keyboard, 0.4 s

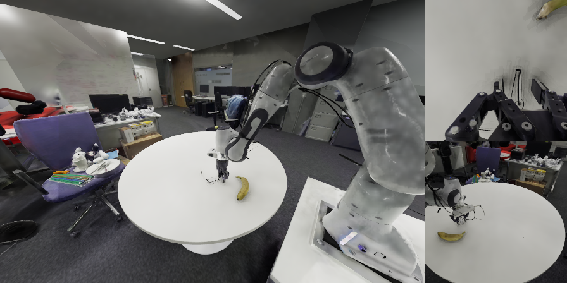R 57 556 600, 0 100 0, 38 0 -92, 48. Camera 571, 0 44 90, 100 0 0

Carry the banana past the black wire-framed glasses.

-
